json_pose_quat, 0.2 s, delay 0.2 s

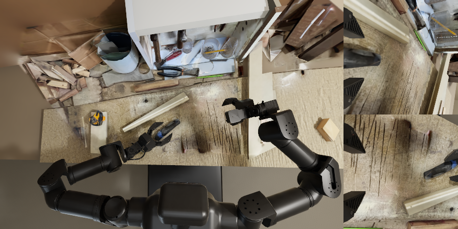R 399 -209 181, 1 36 -93, 96 26 11, 70. L 322 94 49, 53 -63 -56, -77 -64 0, 72. Camera 278 -17 1201, 11 7 -99, 1 -100 -7
{"right": {"position": [0.399, -0.209, 0.181], "rotation": [0.105, -0.590, -0.787, -0.148], "gripper": 0.070}, "left": {"position": [0.322, 0.094, 0.049], "rotation": [0.196, 0.801, -0.375, 0.424], "gripper": 0.072}}

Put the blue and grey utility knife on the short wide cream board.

{"right": {"position": [0.399, -0.210, 0.181]}, "left": {"position": [0.320, 0.094, 0.023], "rotation": [0.196, 0.802, -0.375, 0.422]}}
